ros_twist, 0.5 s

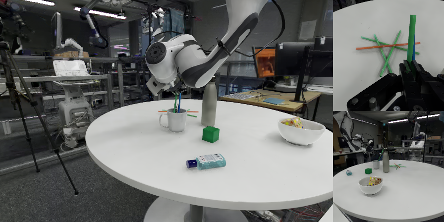R 761 131 171, 59 -65 -47, -74 -67 0, 7. Camera 80 622 305, 81 -52 -26, -54 -84 1

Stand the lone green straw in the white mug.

twist: {linear: {x: -0.001, y: 0.000, z: -0.001}, angular: {x: 0.00, y: 0.00, z: 0.00}}
gripper: {position: 0.000}
